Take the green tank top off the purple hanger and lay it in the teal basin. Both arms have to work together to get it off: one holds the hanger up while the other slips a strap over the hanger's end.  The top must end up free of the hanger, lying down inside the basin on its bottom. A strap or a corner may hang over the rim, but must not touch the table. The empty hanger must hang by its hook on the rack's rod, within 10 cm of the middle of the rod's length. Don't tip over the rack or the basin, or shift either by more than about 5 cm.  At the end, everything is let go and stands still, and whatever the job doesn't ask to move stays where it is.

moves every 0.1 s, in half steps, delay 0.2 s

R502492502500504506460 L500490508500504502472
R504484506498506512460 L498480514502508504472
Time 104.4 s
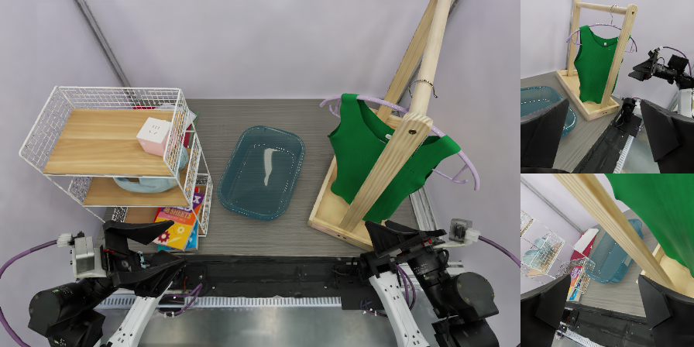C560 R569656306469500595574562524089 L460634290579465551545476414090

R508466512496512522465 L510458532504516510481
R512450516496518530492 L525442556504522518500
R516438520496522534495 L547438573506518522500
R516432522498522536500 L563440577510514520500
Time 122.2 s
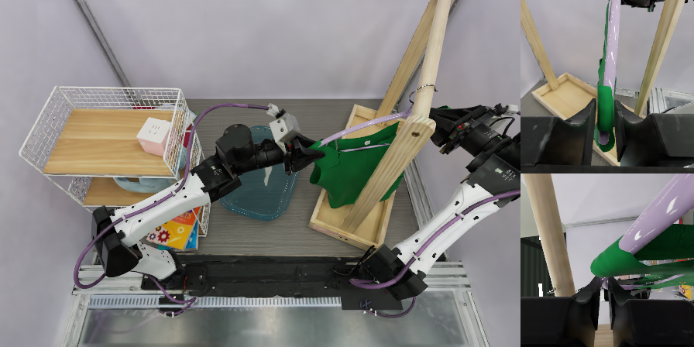C560 R584614351446503584491599491011 L535638342597487522522500403019

R512504508 L450536507511492460500
R510504508 L464528508513492458500
R510502506 L476526508515492458500
R506502504500502500490 L502512512514492464500
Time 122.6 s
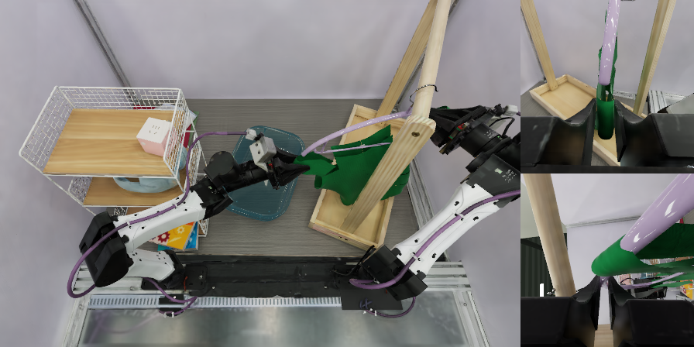C560 R585614352447503585491599490011 L529651342594474523523498403019

R502502502498502502490 L524508516510492470500
R492504496492500514490 L540478513508494472500
R484506490486496526490 L544454511508492472500
R474508484479494538490 L548428509508494472500
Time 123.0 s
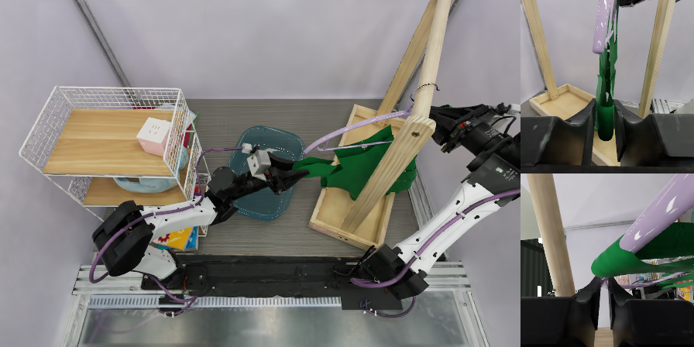C560 R586614353449504586492599491011 L532658344591464522524499403019

R464502478475492546490 L548412509510494470500
R460496477473490548490 L554424511508494470500
R456496475471486552490 L562440511506494472500
R458496477473484550490 L568460509506496474500
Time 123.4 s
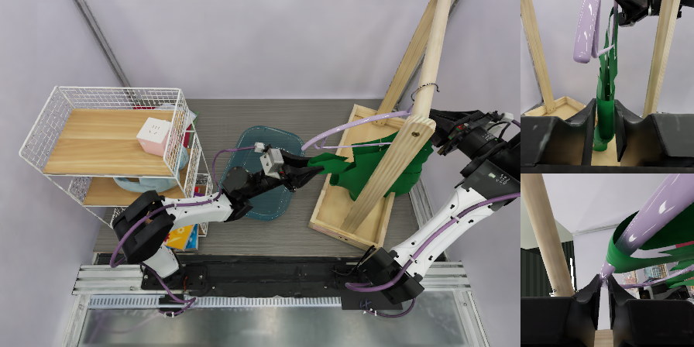C560 R585616352451503587480597485011 L542651345587455521524500403019

R462498481477484542490 L566478511504494478500
R468496482480484534490 L562492515502492482500
R470496482482484528490 L560494509502494482500
R472502482482484526490 L554482503506494480500
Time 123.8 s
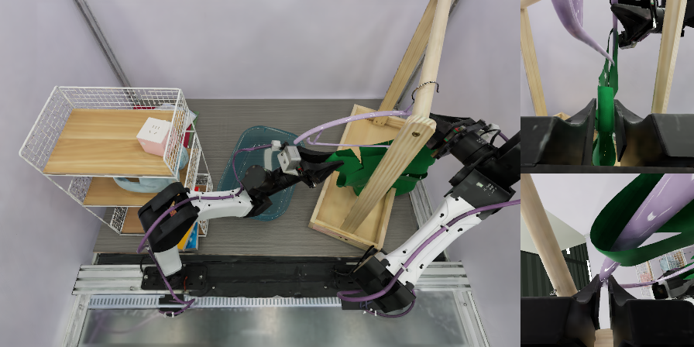C560 R583615351450501587468593480011 L554651347584450520523499403019

R472506484482484526490 L550474499508496478500
R472506484482484524490 L540470497510494480500
R474506484484484522490 L530470500508494482500
R478506486486486520490 L504468496506494486500
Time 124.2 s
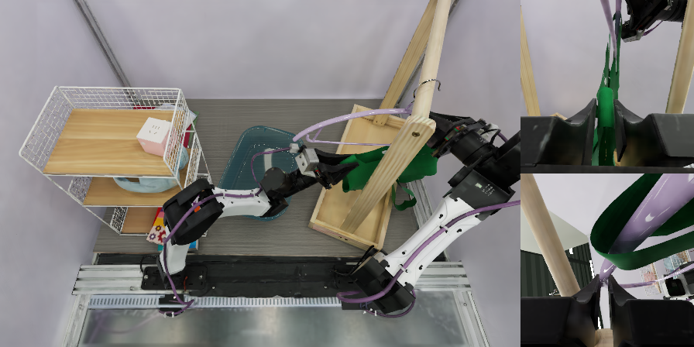C560 R582614351449501586465591479011 L564655348582447520523498403019

R486506490486490518490 L480460496506494488500
R492508494488492514490 L446452495504494492500
R496508498492494510490 L418450491504494496500
R498506498496496506490 L394438489504494496500
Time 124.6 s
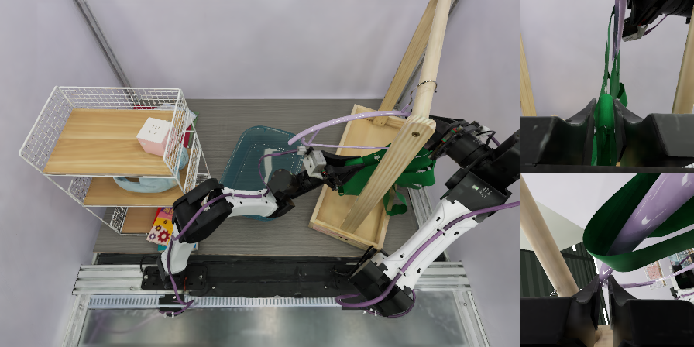C560 R580614349446501584461588473011 L566658347583448520523498403019

L392422489506496494500
R506500504506504492490 L408432497506496496500
R506496504508506488490 L428462503502496502500
R506494506510506488490 L444492507496496508500
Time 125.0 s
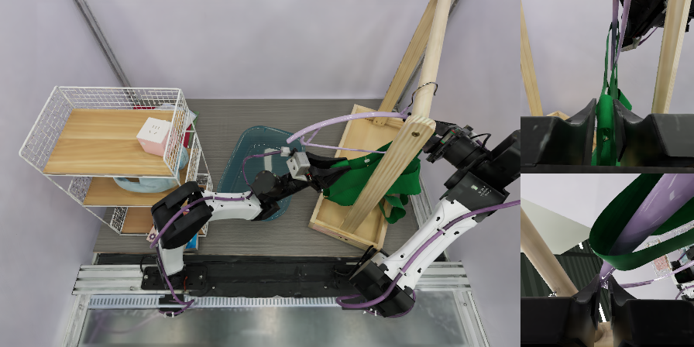C560 R579616349442501581455583466011 L552649344582446519523500403019

R506494506510506488490 L454508511494496510500
R506492504510506488490 L460504511494496510500
R506494506506506492490 L464496506496496506500
R506496504504506494490 L466492504
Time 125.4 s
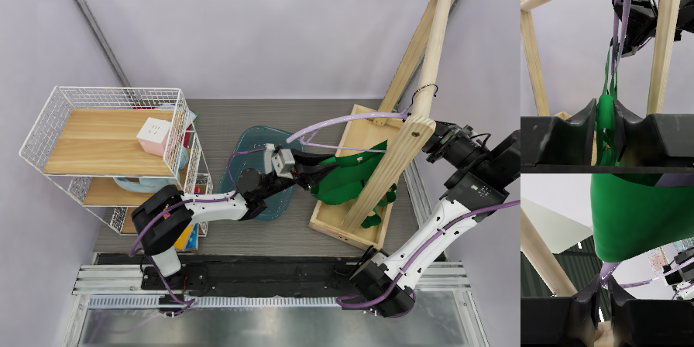C560 R579616349442501581457585468010 L546649344584449520524500403019

R504496502 L468494502
R500494500 L468494502498498504500
R500494498 L468494502
L472492502
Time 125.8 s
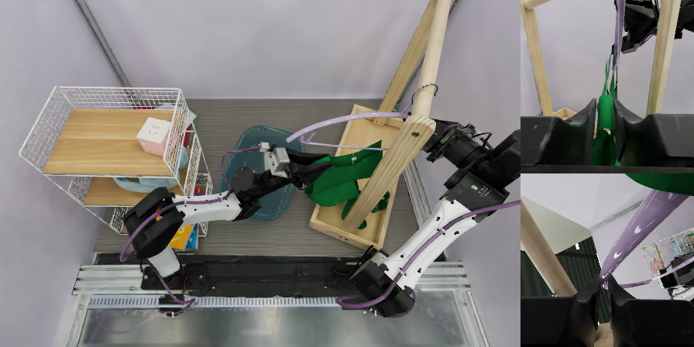C560 R579616349444501583459586471010 L543649344585451521525500403019

L478490502
L484494502
L486496502
L486496502
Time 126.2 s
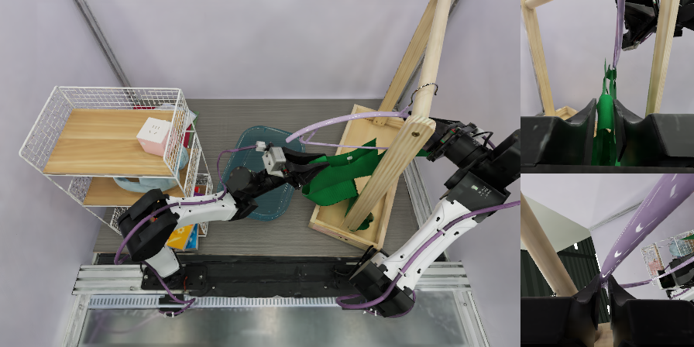C560 R579615349444501583460587472010 L541648344585452521524500403019

L486496502
L486494502
L490492502
L494494500
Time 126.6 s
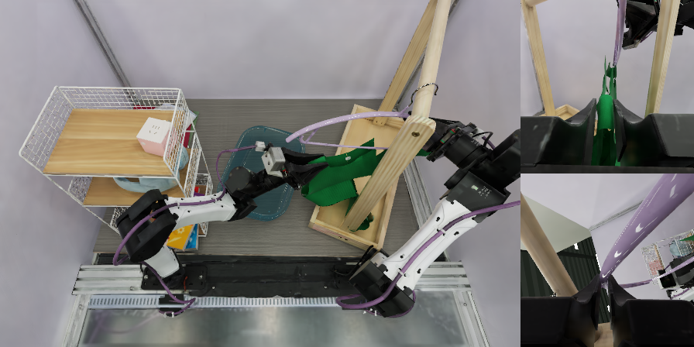C560 R579615349444501583460587471010 L540648344585452522525500403019

hold
hold
hold
hold
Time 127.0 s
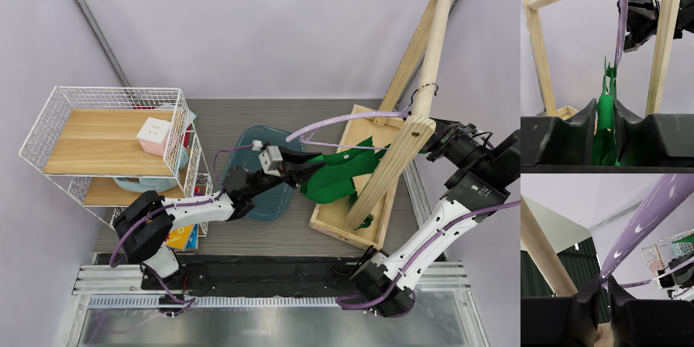C560 R579615349444501583459587471010 L539647344585452522525500403019

L494502504500496502500
L486502506498490502500
L468502512498480504500
L458498517498472504500
L460494521500472504500
L464492522502470502500
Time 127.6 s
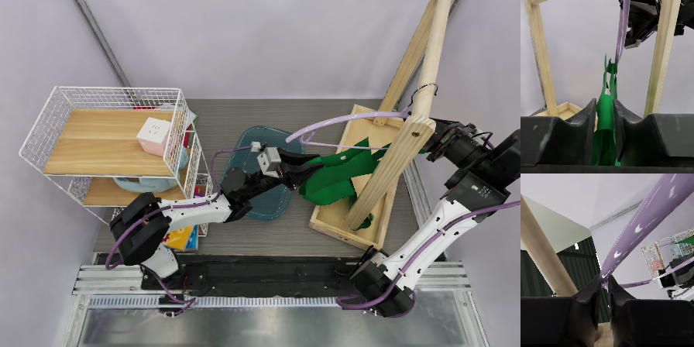C560 R579615349443501582460587471010 L536648344585454526528499404019

L472498522500472504500
L476506522500474506500
L478504518500476504500
L480502516500480504500
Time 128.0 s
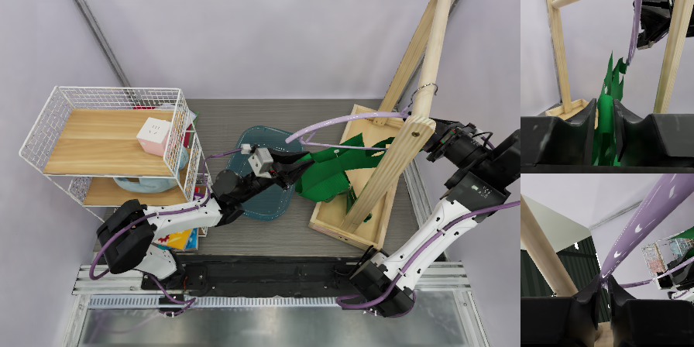C560 R579615349443501582460587471010 L531647346582455535539499408019

L482502514500480504500
L482502514500482504500
L484500512502482504500
L490500506502488502500
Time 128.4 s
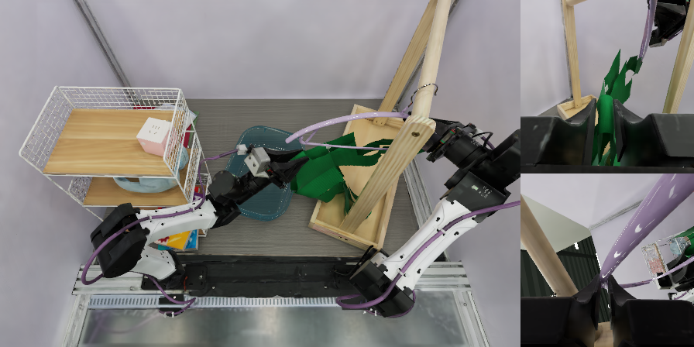C560 R579615349443501582460587471010 L528647348580457542546498411019

L494498504504490500500
L498496500504494500500
L500496500504494500500
L502494498
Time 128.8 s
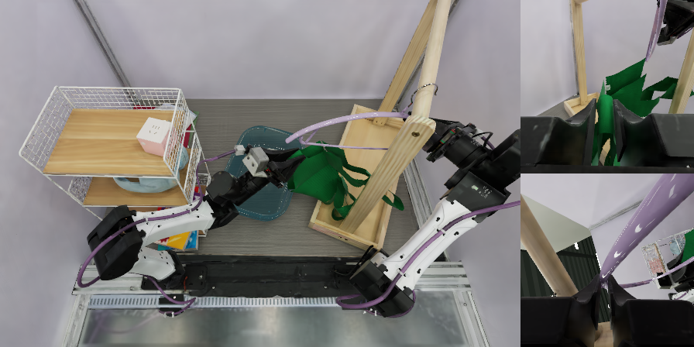C560 R579615349443501582460587471010 L527648349579458546549498413019

L502494498
L502494498
L500494498
L500494500
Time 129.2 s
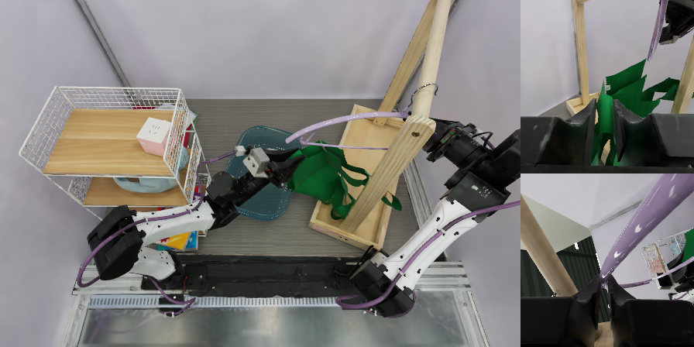C560 R579615349443501582460587471010 L527648349578458546551499414019

L500494500
L500494500
L500494498
L500494498
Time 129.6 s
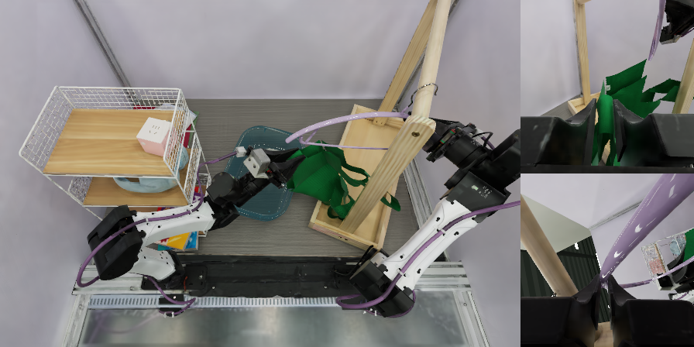C560 R579615349443501582460587471010 L527648349578458547552500414019

L500494498
L500496498
L500496498
L500496498
